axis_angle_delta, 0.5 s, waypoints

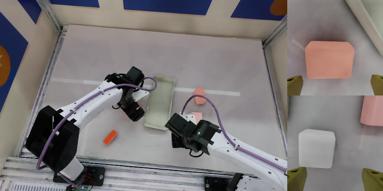R 166 -115 61, 14 -7 -99, 11 -99 8, 64. L 283 125 57, 2 -12 -99, -71 -71 7, 83. Camera 40 59 802, 38 2 -92, 8 -100 1

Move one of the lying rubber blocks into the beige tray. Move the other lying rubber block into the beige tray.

right position: 0.6 0.7 0.5; rotation: 0.53 -0.49 -0.69 9.4; gripper: 6.4
left position: 1.1 -0.5 1.0; rotation: -0.24 -0.75 -0.61 9.8; gripper: 8.4
